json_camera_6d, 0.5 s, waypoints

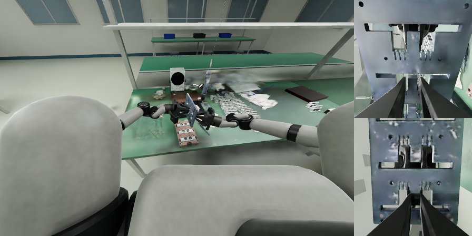R 94 -12 534, -96 -25 11, -14 80 58, 12. L 62 -48 576, 98 3 20, -14 80 58, 20. Base. Camera 566, 0 -70 -72
{"right": {"position": [0.094, -0.012, 0.534], "rotation": [0.233, -0.546, 0.805, -0.145, 0.799, 0.584], "gripper": 0.012}, "left": {"position": [0.062, -0.048, 0.576], "rotation": [0.145, 0.593, -0.792, -0.141, 0.805, 0.577], "gripper": 0.020}, "base": [0.000, 0.000, 0.000]}

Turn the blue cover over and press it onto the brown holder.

{"right": {"position": [0.094, -0.012, 0.534], "rotation": [0.233, -0.545, 0.805, -0.145, 0.799, 0.583], "gripper": 0.000}, "left": {"position": [0.063, -0.050, 0.578], "rotation": [0.155, 0.597, -0.787, -0.144, 0.802, 0.580], "gripper": 0.018}, "base": [0.000, 0.000, 0.000]}
